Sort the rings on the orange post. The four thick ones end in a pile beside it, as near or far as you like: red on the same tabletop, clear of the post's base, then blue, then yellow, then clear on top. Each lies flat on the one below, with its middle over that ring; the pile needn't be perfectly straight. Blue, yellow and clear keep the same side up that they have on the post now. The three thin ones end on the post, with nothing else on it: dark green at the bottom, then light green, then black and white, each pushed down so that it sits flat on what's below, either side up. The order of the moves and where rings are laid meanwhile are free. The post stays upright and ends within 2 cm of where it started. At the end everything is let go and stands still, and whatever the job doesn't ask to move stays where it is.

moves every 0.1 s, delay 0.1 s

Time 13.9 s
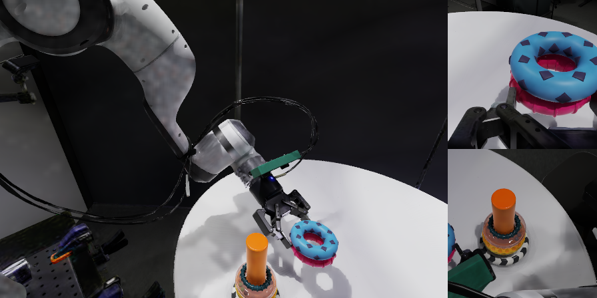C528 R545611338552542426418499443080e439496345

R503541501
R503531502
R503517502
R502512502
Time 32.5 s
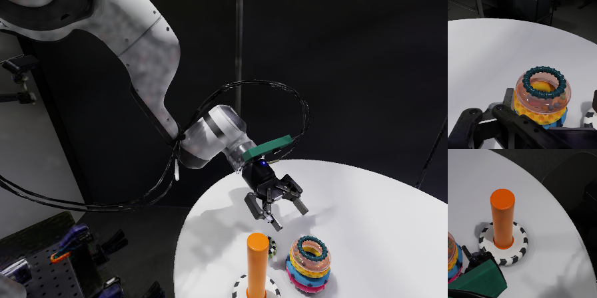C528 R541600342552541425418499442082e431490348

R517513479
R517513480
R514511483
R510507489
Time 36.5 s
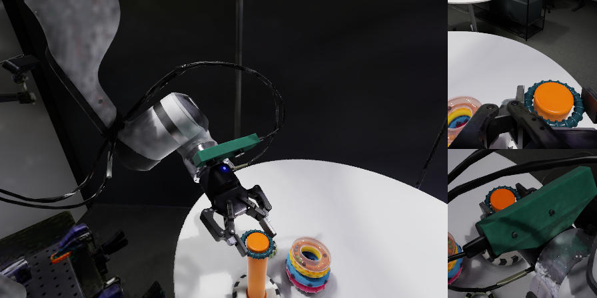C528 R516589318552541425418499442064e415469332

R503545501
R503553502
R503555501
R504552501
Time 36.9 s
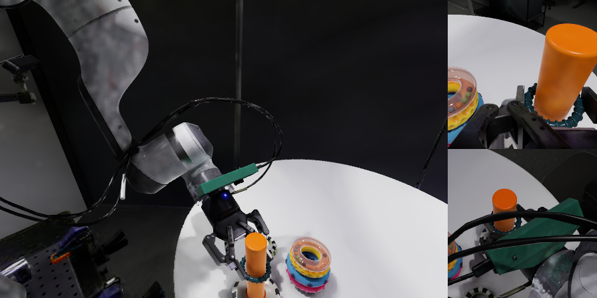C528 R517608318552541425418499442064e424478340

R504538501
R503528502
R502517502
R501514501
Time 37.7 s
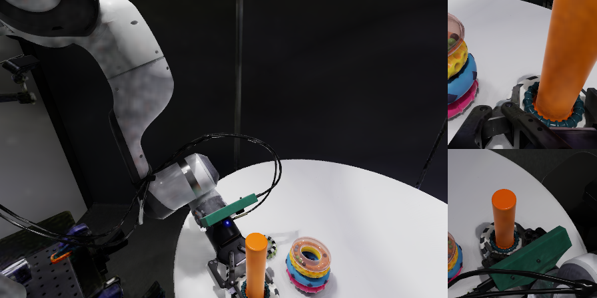C528 R518625318552542426418500442078e433491348

R500499501500500500506
hold
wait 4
R495496506
R490492513
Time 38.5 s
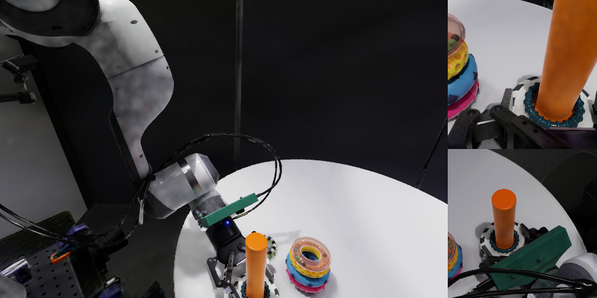C528 R518625319552542426418500442088e432491348

R480484528
R473479537
R476480546
R483485547
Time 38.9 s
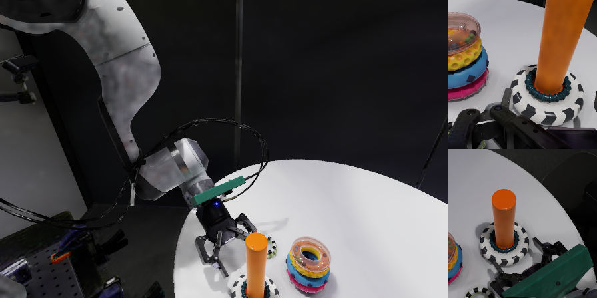C528 R510619331553542426419500442088e427487349

R504501549
R518513550
R528521548
R527521544
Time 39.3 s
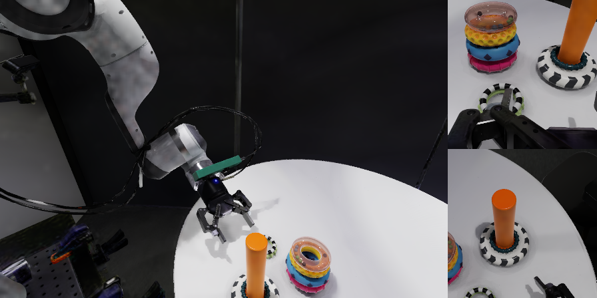C528 R512619351552542426419500442088e425491355

R520513533
R514509523
R506504509
R503501504
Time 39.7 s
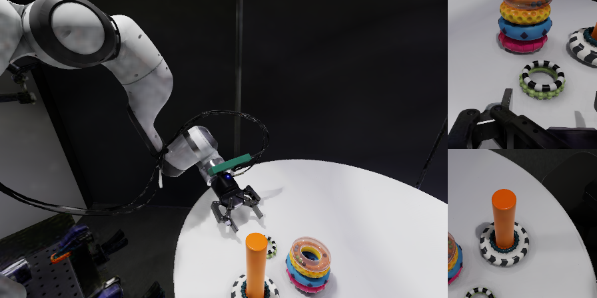C528 R519624363552542426418500442088e429502361

hold
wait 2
R503503495500500500492
R507506490500500500492
R513511482500500500495
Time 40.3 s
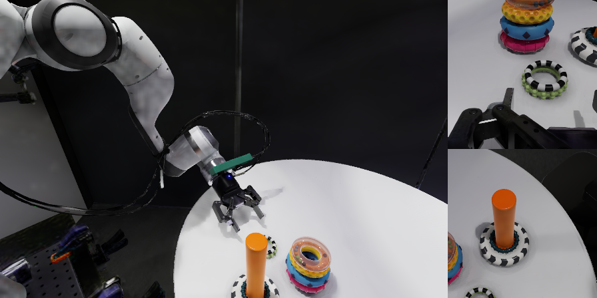C528 R519625363552542425418499443083e430503361

R518515478
R518514479
R515512482
R510507489
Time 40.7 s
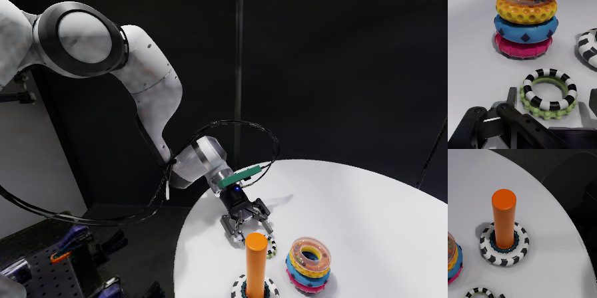C528 R525630354551542425418499443080e433506360

R508506492
R505504497500499499466
R503502500500499499466
R501501501500499499470
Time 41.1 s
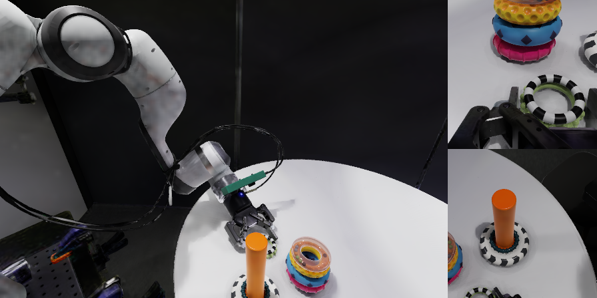C528 R528632351552542425418499443072e435507359

R500500501500500500479
R501500500500500500482
R501500500500500500482
R501491500500500500482
R500482500
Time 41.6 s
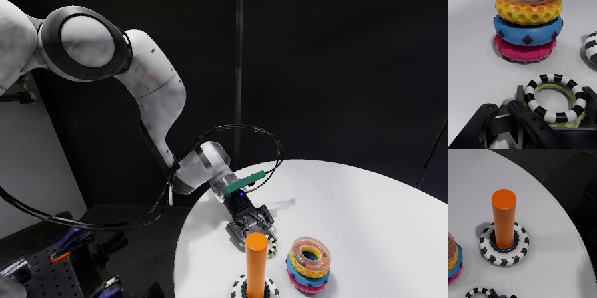C528 R528631351552542425418500443064e434506359

R499462500
R498449499
R498439499
R497438499
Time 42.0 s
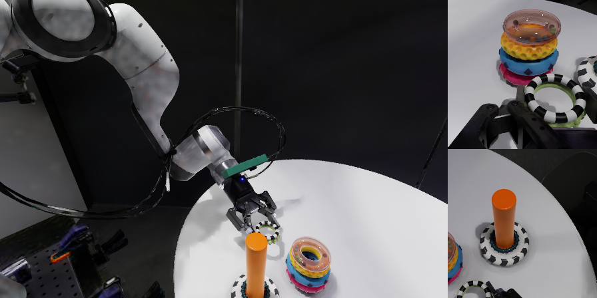C528 R529615352552541426418500442064e430496355

R497439499
R497440500
R495442493
R493444485
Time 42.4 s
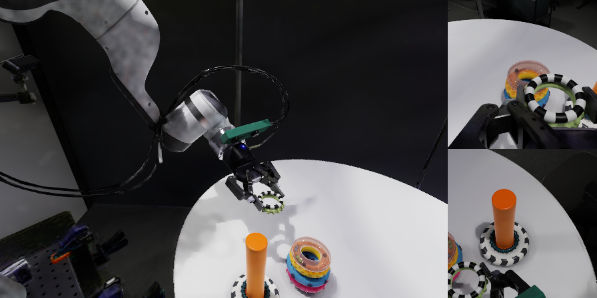C528 R528589351552541426418500442064e422481347

R487458467
R484471455
R480490445
R480498444
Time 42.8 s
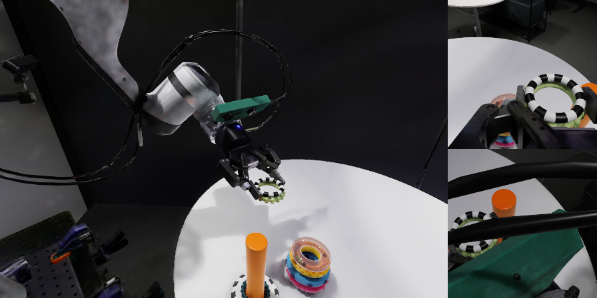C528 R523573337551541425418499443064e413469335

R483507453
R487513464
R494519483
R498521494
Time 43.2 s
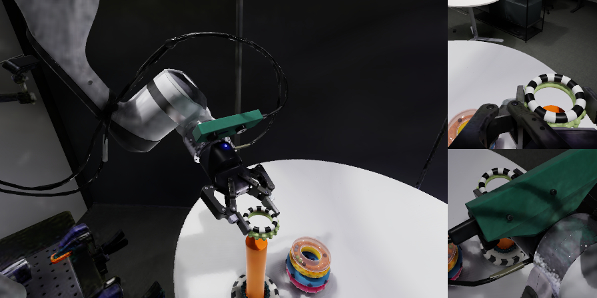C528 R517577319552542425418499443064e409464326

R501513501
R501504500
R501498501
hold
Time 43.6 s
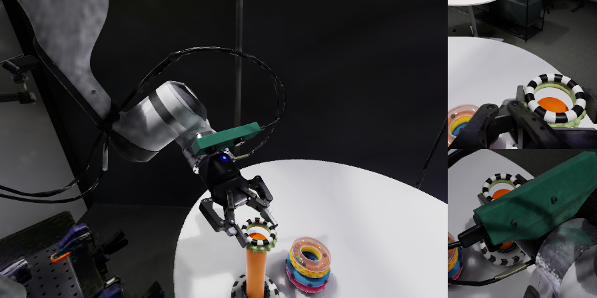C528 R516581318552542425418500443064e411465328

hold
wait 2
R499506500
R498512500
R499518500
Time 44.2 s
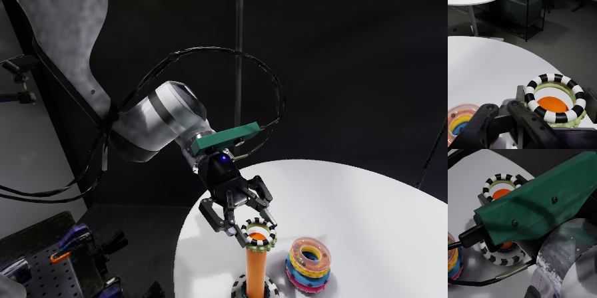C528 R516582318552542426418499443064e412466328

R501520501
R502525501
R502530501
R503541500
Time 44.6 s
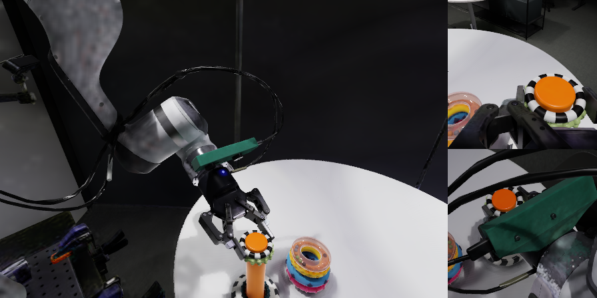C528 R516591318552542425418499443064e416470333

R504549501
R504552500
R504550501
R504536501
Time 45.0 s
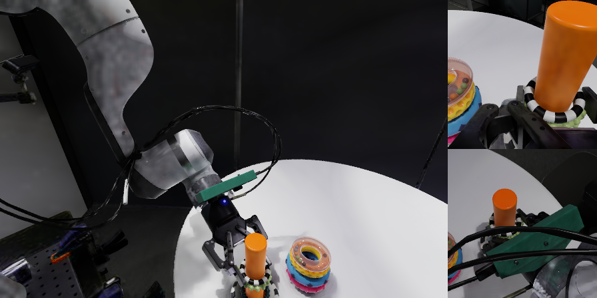C528 R516611318552542425418499442064e426480342

R503526501
R502516501
R502513501
R502507500500500500524
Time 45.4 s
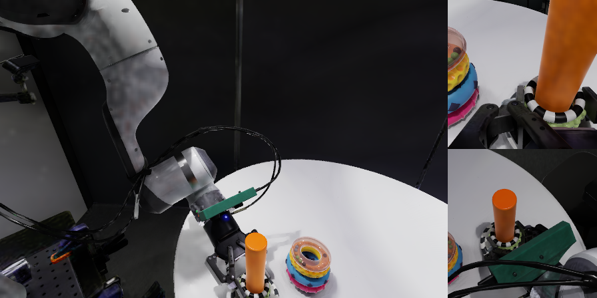C528 R517622318552542425418499442064e431488346

R502502500500500500524
R500501500501500500524
R500500500500500500515
R500500500500500500506
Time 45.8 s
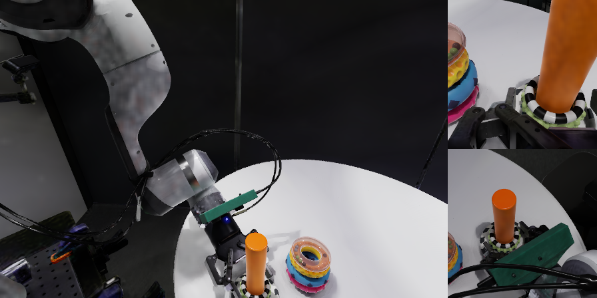C528 R517623318552542426418500442085e432489347

hold
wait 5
R496496506
R491492512
R482483523
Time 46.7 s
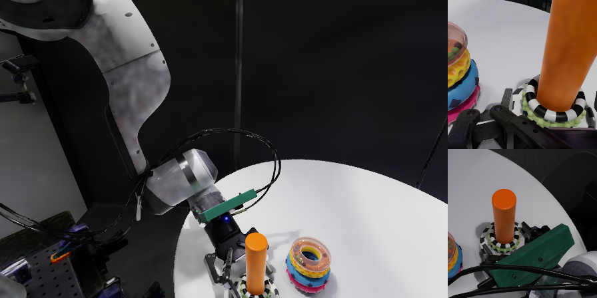C528 R517622320552542426418500442088e431488347

R476477530
R474475534
R474476532
R481483522
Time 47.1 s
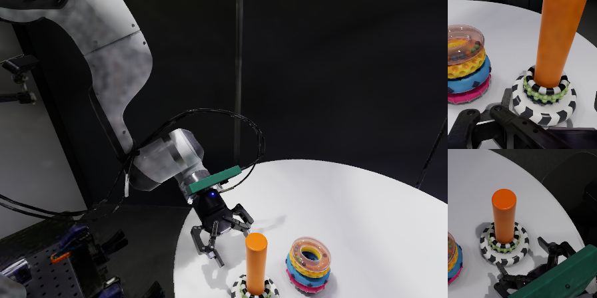C528 R508613332553542426418500442088e424482347

R487488515
R495496505
hold
hold
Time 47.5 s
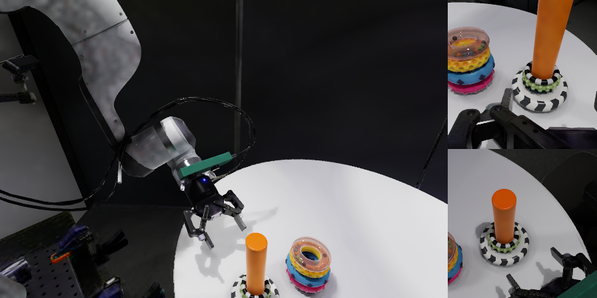C528 R504609338552542426418500442088e420479347

hold
hold
hold
hold
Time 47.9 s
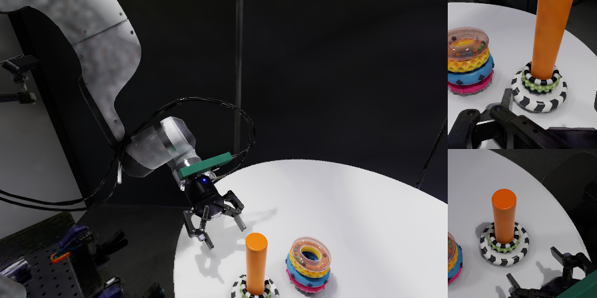C528 R503609338552541425418500443088e420479347

hold
hold
hold
hold
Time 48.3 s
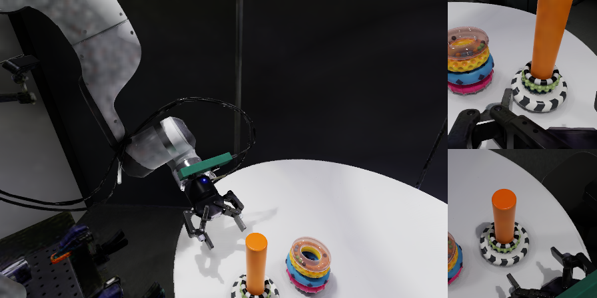C528 R503609338552542425418500443088e420479347

hold
hold
hold
hold
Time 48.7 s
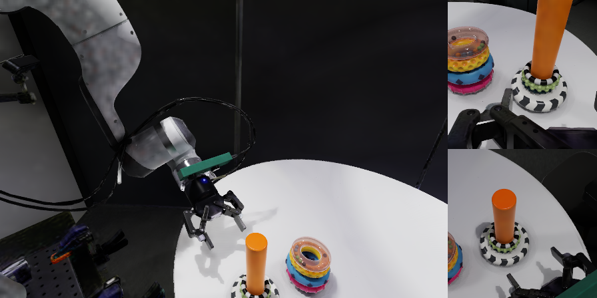C528 R503609338552542425418500443088e420479347

done
